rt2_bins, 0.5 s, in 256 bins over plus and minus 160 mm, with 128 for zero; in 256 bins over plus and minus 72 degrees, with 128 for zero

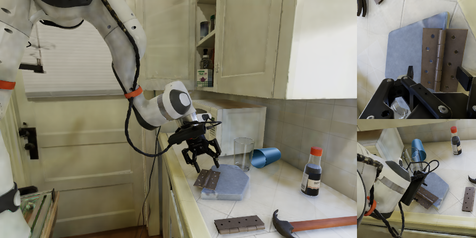R 610 -34 55, 27 -32 -91, -60 68 -42, 75. Camera 236 -530 366, 44 88 -19, 89 -45 0

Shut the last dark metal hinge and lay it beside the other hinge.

0 125 131 113 104 107 130 0
